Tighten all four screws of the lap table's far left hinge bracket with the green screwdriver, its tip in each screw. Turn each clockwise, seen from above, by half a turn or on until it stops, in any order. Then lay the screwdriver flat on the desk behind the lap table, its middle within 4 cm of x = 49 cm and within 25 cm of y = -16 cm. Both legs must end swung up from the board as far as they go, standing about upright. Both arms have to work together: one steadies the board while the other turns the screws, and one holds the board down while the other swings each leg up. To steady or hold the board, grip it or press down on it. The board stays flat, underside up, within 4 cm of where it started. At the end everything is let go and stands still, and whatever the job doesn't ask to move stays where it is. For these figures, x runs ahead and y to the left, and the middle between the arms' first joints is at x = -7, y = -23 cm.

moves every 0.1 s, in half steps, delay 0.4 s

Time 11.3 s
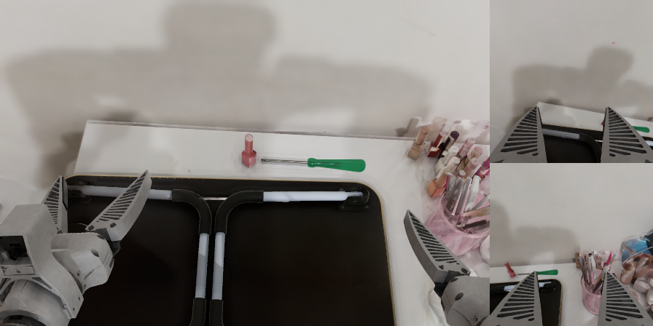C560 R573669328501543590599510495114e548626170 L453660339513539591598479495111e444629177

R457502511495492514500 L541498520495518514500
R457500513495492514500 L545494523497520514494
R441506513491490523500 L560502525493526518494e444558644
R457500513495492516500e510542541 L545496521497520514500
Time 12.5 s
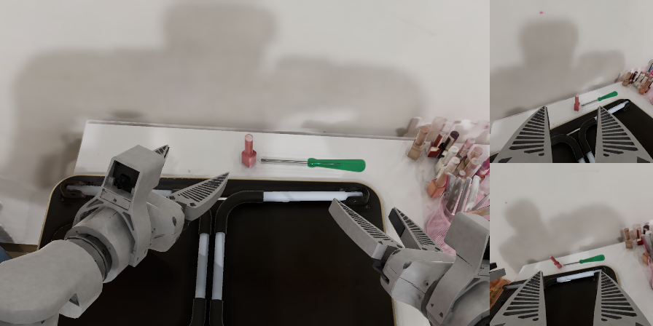C560 R543673333467550580588546508095e549650195 L484664348537556574589501455085e409647229

R457506511493492516500 L511486553501514520500
R465512512493492514500 L521478551503514516494
R445512511491490521500e522516531 L552498533495524516494e521428623
R462510508495492512500 L532486538501516512500e509430590
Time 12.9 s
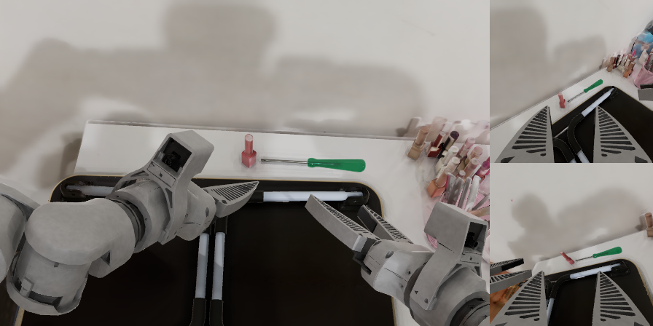C560 R533675335455549575581558511088e550655204 L497669349542567561578507438076e397635260

R461508512495492514492 L531476544501516512493
R441508513491490523492 L552496533495524516493
R456506509493492516500e523510517 L540486532499518512500
R459506510493492514496e535510514 L546482533499518512494e539424578
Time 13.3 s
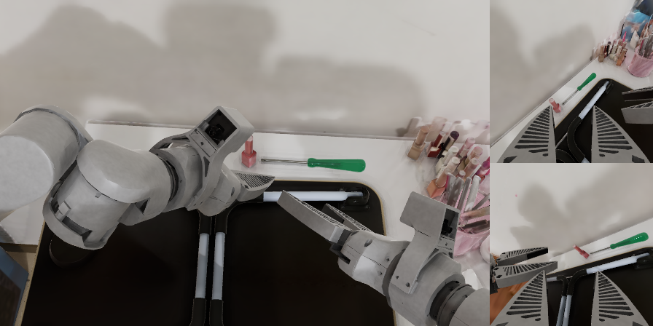C560 R524677336446547570573567512086e553658210 L504671353542574552568513427069e398623283

R447512513491490519500 L560498527493526516494e553392591
R463510510495492514500 L540478540501516510500
R459504512495492516496e529506516 L543472546503516510494
R443508513491490523500e533508522 L558498531495524516494e578402566
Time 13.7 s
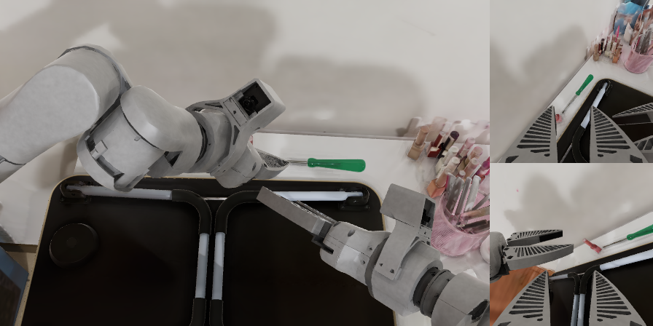C560 R514678338436542564563577512076e555660215 L513671359541580543555516418060e406612300

R465512512493494514500 L544488525497518512500e559410549
R465508512495494514495 L548478537501518510494
R445504513493490520495e530506528 L560504533495524516494
R459506512493492516500e541506522 L547506515495518512500e576434530
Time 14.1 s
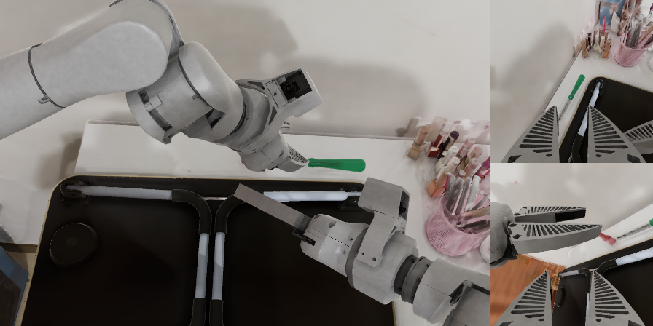C560 R503679339427537557552585512070e559662219 L522674362538586533540516410051e415597313

R471510514493494512500 L547506517497518510500e577424520
R455508513493492516500 L554518529495522512500
R457504513495492516500e520504531 L554510529497520512500
R461504514495492516491e524504533 L551518523499518510494
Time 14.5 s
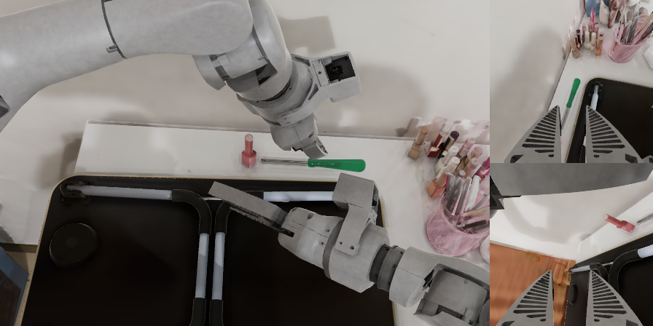C560 R493681341419530551540591510063e563663223 L532675367533591524525516404044e431583321

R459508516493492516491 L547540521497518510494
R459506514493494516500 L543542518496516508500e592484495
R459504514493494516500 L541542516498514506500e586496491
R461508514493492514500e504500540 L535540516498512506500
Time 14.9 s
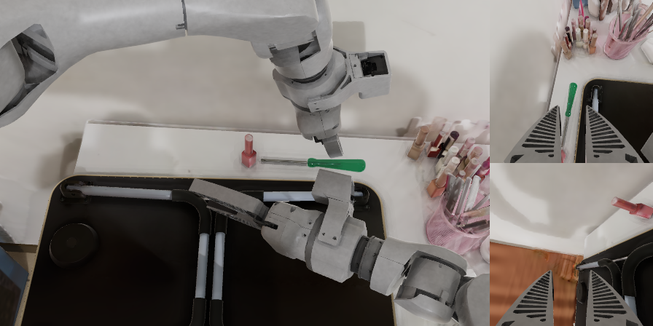C560 R485682342414523545529595508061e566664229 L540681370528595516511513401042e447572324

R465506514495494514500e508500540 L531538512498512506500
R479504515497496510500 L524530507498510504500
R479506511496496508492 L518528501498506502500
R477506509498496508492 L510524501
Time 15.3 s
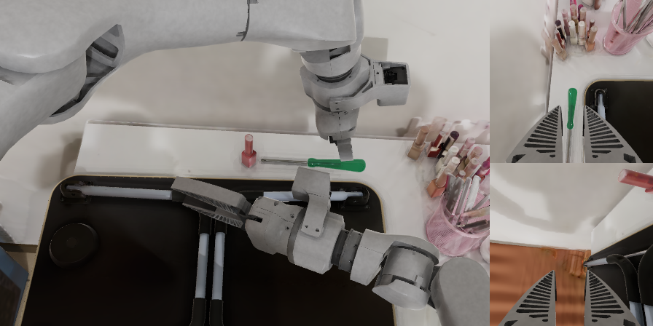C560 R476683344409515539518598504053e566664235 L547691373523597510500510401038e464571323

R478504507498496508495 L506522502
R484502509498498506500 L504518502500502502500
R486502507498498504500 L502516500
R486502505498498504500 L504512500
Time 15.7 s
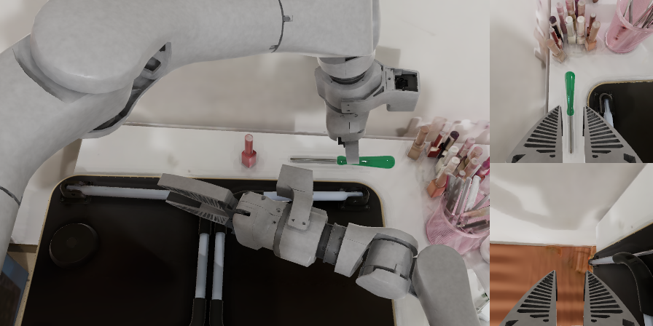C560 R470684345407508535509600502047e566664242 L551696375521598508495509401038e474574321

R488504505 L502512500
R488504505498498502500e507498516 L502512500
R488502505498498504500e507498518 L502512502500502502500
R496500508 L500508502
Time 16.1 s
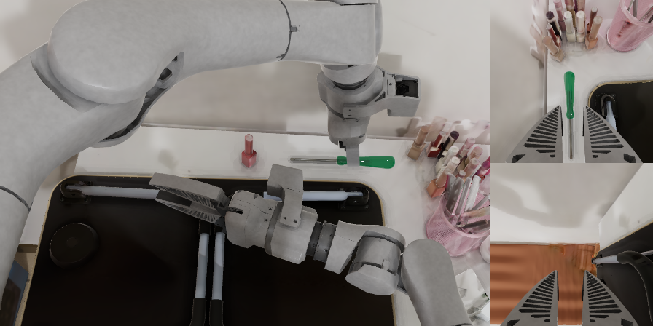C560 R467684346406504533505600500045e565664245 L551700375520598508494509401038e476576321

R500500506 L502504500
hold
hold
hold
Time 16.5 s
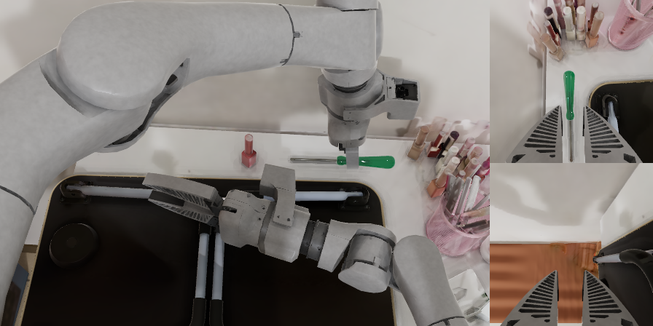C560 R464685346405503532502600499045e565663247 L551701375519598508494509401038e477577320

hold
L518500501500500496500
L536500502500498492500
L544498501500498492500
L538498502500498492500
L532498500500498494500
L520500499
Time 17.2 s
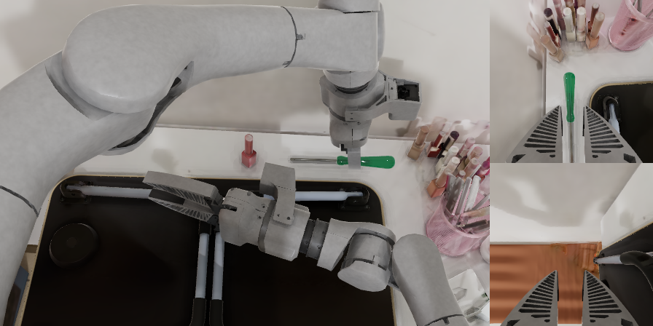C560 R464684347405502532502600499045e565663248 L553702375521598507494509401038e479578320

L518498499500500496500
L518498501
L518498503
L518498499500498496500
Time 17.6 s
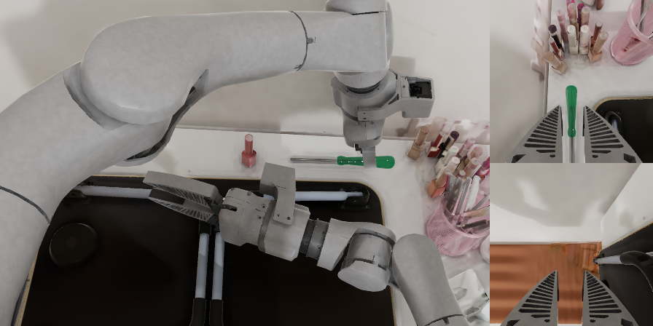C560 R464684347405502532502600499045e565663248 L559702376524597507496509400038e481580319

L516498499e496510502
L514500499
L508504496498498498500
L504502498
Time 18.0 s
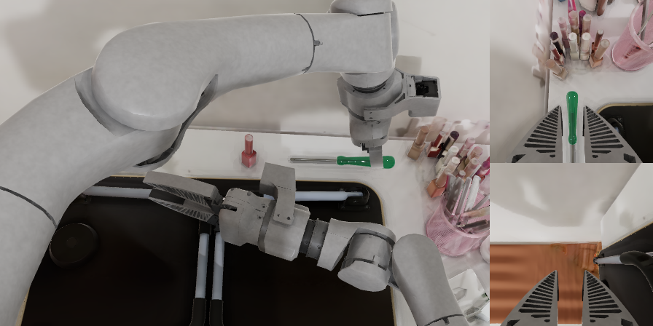C560 R464684347405502532502600499045e565663248 L562702376526596508496509400038e483581318

L502498500
hold
hold
hold
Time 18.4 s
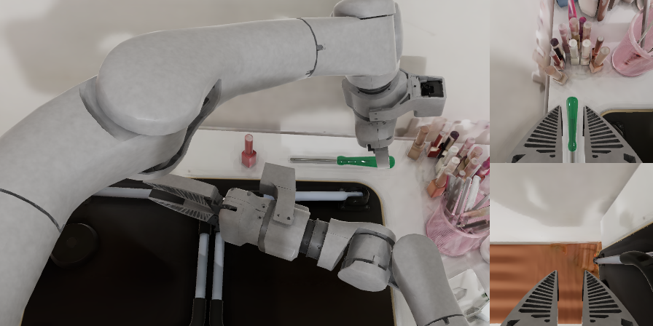C560 R464684347405502532502600499045e565663248 L565702376528596508497509400038e484582318

hold
hold
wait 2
L502510500
L506520502
